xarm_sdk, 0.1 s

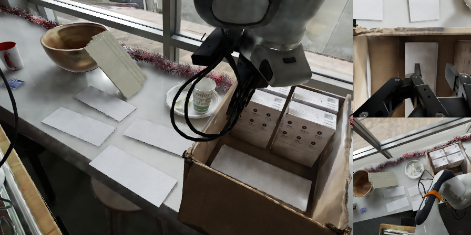R 519 -341 249, 9 19 -98, 95 29 14, 40. Camera 134 -542 603, 52 53 -68, 73 -69 2
arm.set_servo_cartesian([519.0, -340.9, 249.1, 171.8, -9.1, 108.4])
arm.set_gripper_position(384)

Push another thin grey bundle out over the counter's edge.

arm.set_servo_cartesian([499.1, -304.0, 239.7, 173.9, -7.9, 107.1])
